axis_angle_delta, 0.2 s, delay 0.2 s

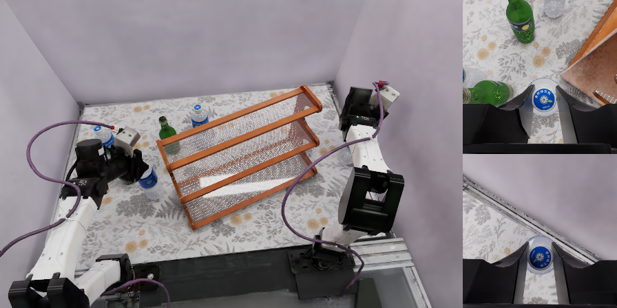R 370 -513 196, 45 -73 -51, -85 -53 1, 29. L 303 225 194, 70 -48 -53, -55 -83 2, 29. Camera -179 -27 953, 54 -3 -84, -9 -100 -2

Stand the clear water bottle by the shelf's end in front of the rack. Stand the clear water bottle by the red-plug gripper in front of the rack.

right position: -0.7 0.4 3.4; rotation: -0.10 -0.82 -0.57 0.9; gripper: 0.0
left position: -0.7 0.2 3.3; rotation: -0.03 -0.96 0.27 0.6; gripper: 0.0
